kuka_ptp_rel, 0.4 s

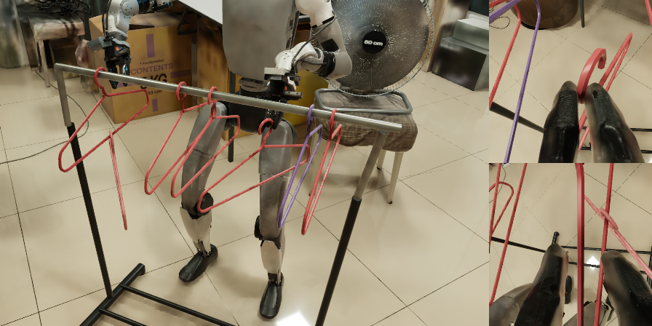R joints -17 -65 14 19 75 50 27, 317 -258 852, 59 46 -66, 18 -88 -44, 26. L joints -5 36 -14 -33 -60 51 54, 313 173 847, 83 15 -54, 11 -99 -11, 7. Camera 1146 467 1317, -77 -33 -55, -42 91 5

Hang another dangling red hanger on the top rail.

R: GRIP(27.2)
L: PTP_REL {A1 -2.92, A2 -2.81, A3 8.74, A4 -10.82, A5 -10.71, A6 3.98, A7 16.74}
L: GRIP(0.0)
